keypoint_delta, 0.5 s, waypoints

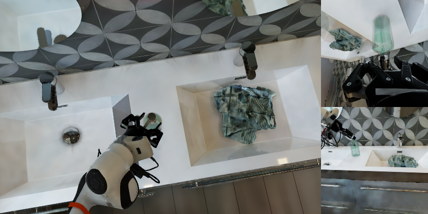R -32 1099 237, 40 67 63, -85 0 53, 65. Camera 1375, 0 97 25, 100 0 0

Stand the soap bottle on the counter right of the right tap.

R500499500468499521536500478
